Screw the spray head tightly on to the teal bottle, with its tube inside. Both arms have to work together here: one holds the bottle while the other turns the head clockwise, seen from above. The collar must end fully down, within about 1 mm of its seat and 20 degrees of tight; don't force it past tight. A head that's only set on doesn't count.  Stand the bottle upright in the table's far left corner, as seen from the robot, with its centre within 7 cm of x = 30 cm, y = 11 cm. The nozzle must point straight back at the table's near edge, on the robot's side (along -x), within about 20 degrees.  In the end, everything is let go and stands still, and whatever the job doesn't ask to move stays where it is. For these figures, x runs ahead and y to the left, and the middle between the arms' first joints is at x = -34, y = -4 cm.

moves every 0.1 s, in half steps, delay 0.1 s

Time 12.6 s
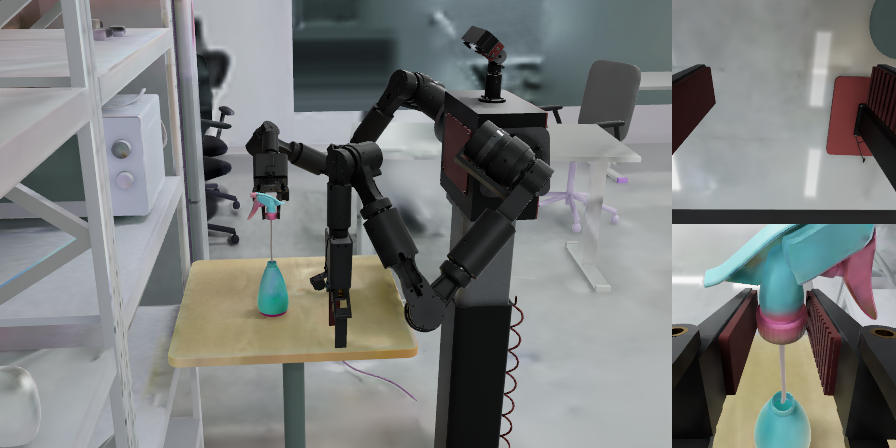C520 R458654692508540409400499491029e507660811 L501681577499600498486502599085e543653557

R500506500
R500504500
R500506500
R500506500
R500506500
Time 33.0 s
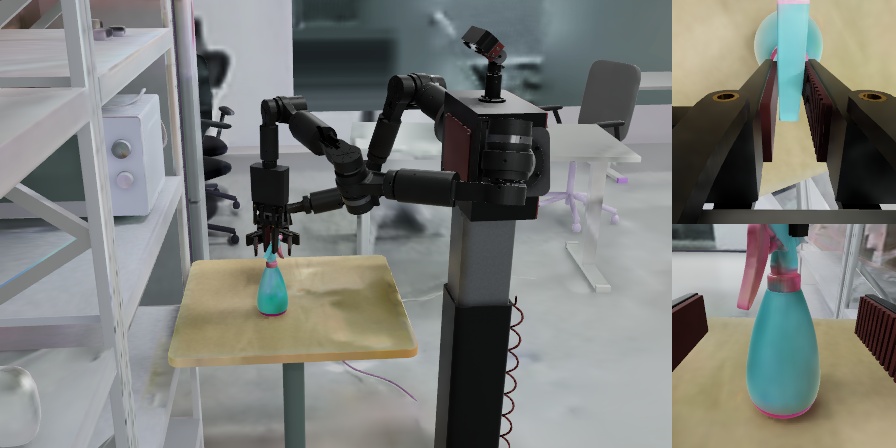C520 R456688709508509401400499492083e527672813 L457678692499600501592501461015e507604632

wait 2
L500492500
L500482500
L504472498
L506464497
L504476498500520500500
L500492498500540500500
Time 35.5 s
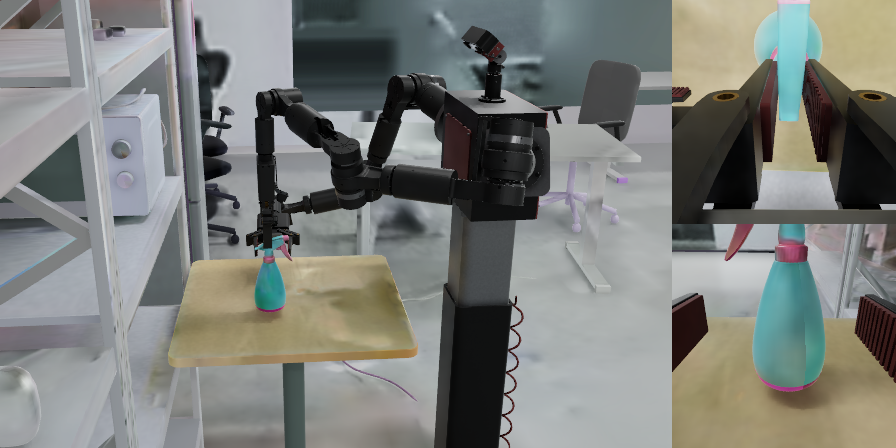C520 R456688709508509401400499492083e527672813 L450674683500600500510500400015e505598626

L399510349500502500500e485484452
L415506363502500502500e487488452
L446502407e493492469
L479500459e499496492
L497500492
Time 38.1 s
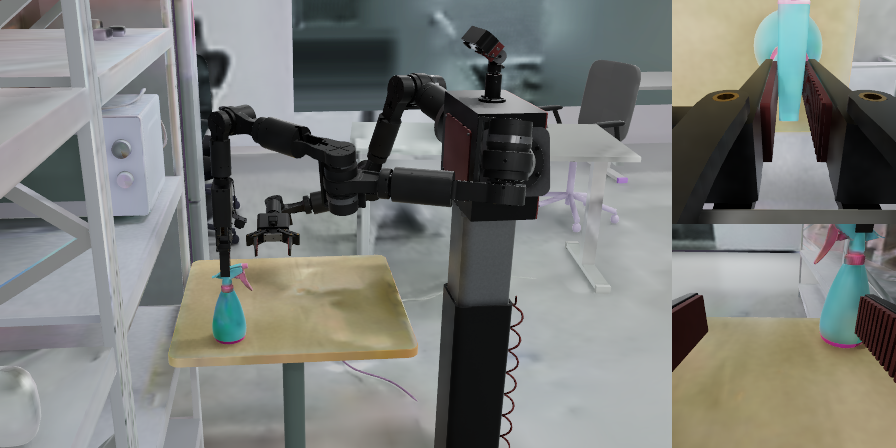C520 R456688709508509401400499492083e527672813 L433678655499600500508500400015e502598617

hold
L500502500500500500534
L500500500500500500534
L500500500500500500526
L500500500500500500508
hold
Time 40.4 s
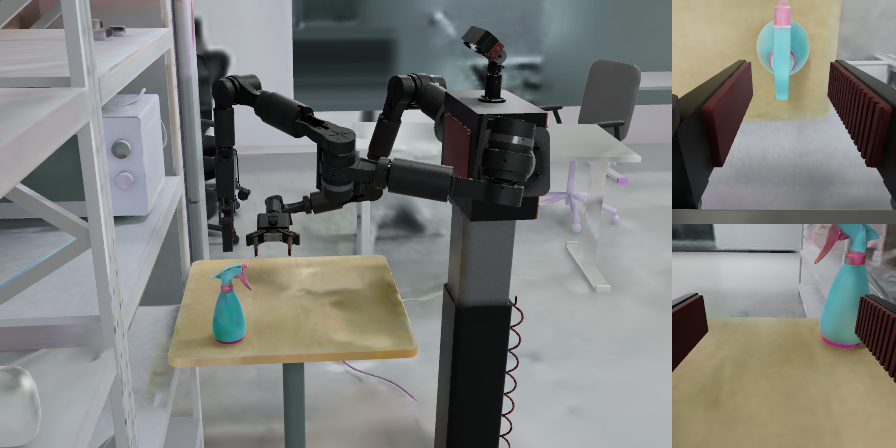C520 R456688709508509401400499492083e527672813 L436660654499600500508500400046e502590613

hold
hold
hold
hold
hold
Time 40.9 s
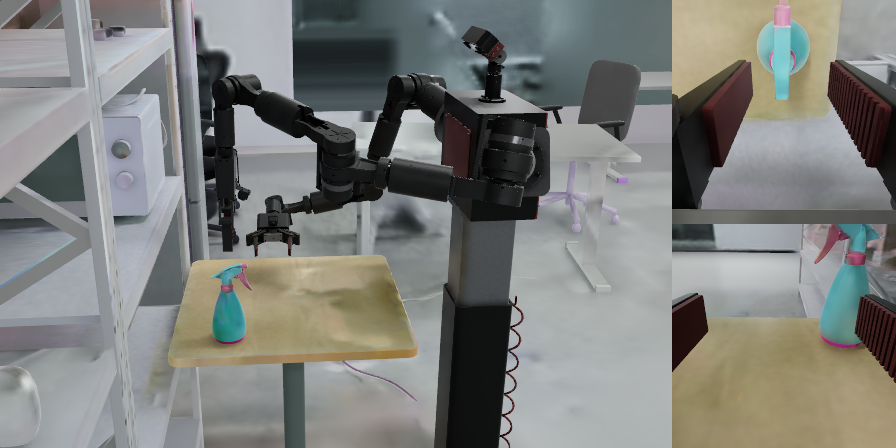C520 R456688709508509401400499492083e527672813 L436660654499600500508500400046e502590613

hold
hold
hold
hold
hold
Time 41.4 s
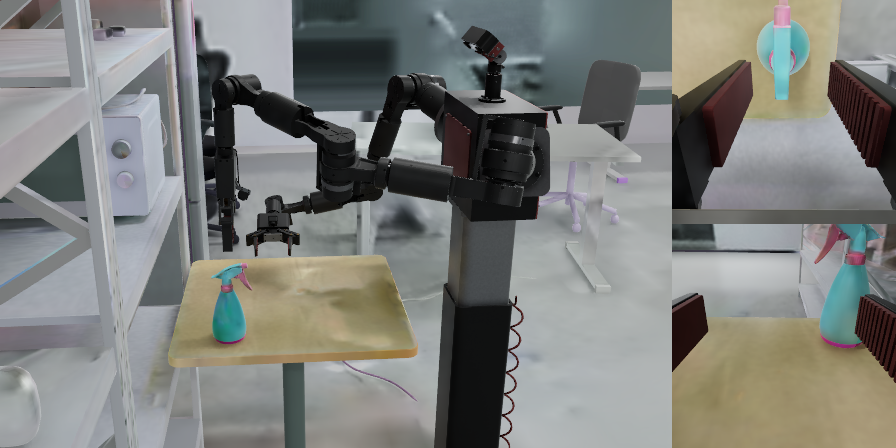C520 R456688709508509401400499492083e527672813 L436660654499600500508500400046e502590613

done
